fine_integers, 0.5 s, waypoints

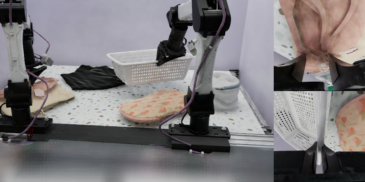R 322 -162 161, 44 21 -87, -79 -37 -49, 11. L 273 407 55, 1 -6 -100, -45 -89 4, 55. Camera -948 -181 547, 92 8 -37, 9 -100 1
32209,-16238,16094,-22645,14424,-3649,1119,27298,40684,5519,30044,-7204,399,5470

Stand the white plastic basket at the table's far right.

39639,-20573,17094,-20540,16409,-5002,0,26865,40664,4777,29865,-7474,201,7296
